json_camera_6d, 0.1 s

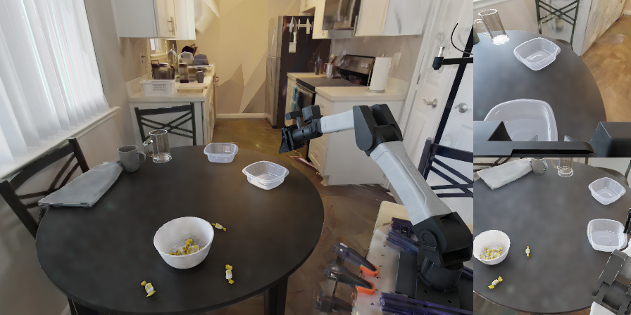R 208 -29 1113, -59 18 78, 75 -21 62, 38. Camera 560, 0 -91 -41
{"arm": {"position": [0.208, -0.029, 1.113], "rotation": [-0.281, -0.960, 0.009, 0.754, -0.214, 0.621], "gripper": 0.038}}

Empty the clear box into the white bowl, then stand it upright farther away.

{"arm": {"position": [0.207, -0.033, 1.112], "rotation": [-0.274, -0.962, 0.007, 0.757, -0.211, 0.619], "gripper": 0.038}}
